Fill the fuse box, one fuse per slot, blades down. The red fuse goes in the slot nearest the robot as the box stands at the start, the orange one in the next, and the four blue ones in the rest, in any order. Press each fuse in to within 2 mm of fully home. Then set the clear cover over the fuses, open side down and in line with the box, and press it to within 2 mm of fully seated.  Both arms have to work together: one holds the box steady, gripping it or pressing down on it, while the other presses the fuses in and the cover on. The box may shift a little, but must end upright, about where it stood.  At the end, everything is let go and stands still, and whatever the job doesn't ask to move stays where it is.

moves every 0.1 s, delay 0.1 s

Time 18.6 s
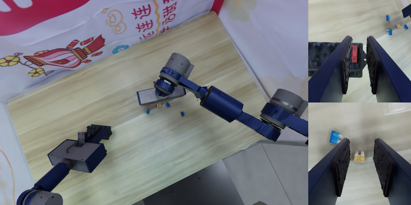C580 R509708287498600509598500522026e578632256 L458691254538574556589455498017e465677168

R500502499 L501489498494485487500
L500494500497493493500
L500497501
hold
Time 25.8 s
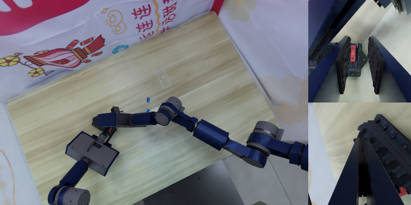C580 R449708262423563499563578501000e577651237 L463708256531575558587502451019e462683152

R501502500 L499494499
R501502500 L499496499
hold
R501502500
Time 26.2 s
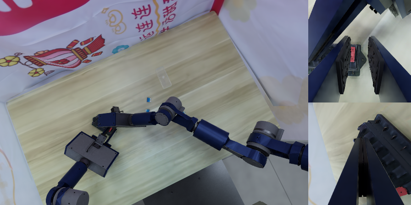C580 R449708262423563499563577501000e577651237 L464706255532575558587501451019e461683153

R501502500
hold
hold
R501502500
R501502499
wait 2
R501498501 L498496498
R501496501 L497493495
R502490505 L495486492498496497500
R503483509 L493481489496493493500
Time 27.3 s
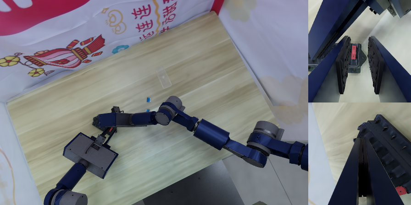C580 R450708262423564499564577502000e577651238 L463703254532575558588500452019e462683154

R516481519500500497531 L496477495492481482500
R527480527501500494531 L500476501487470472500
R543488522502499487514 L502476504485469470500
R556495512503498480500 L502477505485470471500
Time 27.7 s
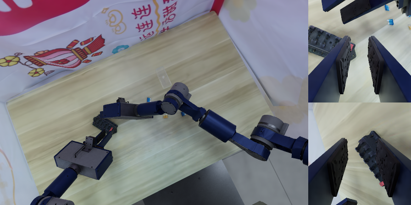C580 R459701270429570499570571502031e581652243 L461694252536574557593467485019e467680162

R563500505503497475500 L502483504489478479500
R565501502503497474500 L502488503492486486500
R565500502503496473500 L500494501496493493500
R565500502502496473500 L500498501
